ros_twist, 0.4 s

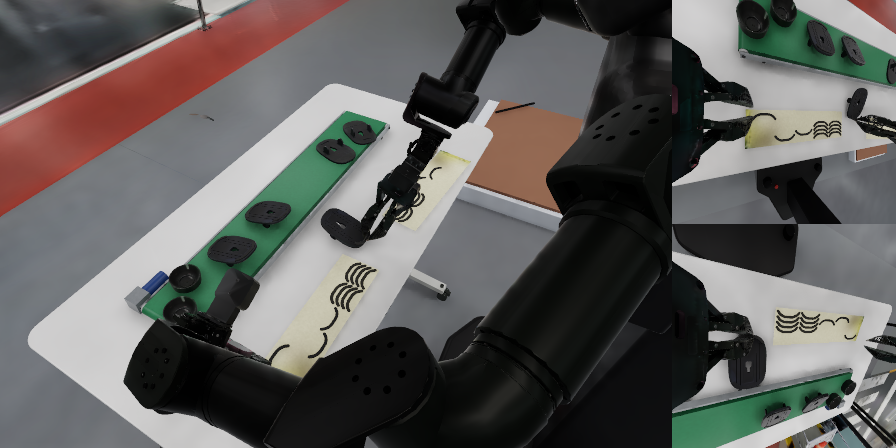R 383 -20 28, 30 46 -84, 95 -4 31, 4. L 424 368 49, -1 -48 -88, -100 3 0, 19. Camera 113 645 799, 33 -62 -72, -88 -47 0

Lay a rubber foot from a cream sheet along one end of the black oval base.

right_twist: {linear: {x: 0.008, y: 0.001, z: -0.007}, angular: {x: -0.01, y: -0.01, z: -0.02}}
right_gripper: {position: 0.000}
left_twist: {linear: {x: 0.000, y: 0.000, z: 0.000}, angular: {x: 0.00, y: 0.00, z: 0.00}}
left_gripper: {position: 0.019}
